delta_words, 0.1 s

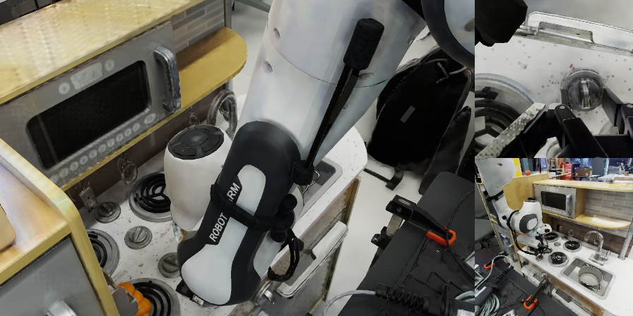R -47 710 401, 1 100 0, -49 0 -87, 40. Camera 804, 0 70 71, 100 0 0

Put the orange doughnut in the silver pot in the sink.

R right 1 up 8 tipaway 0 open 1
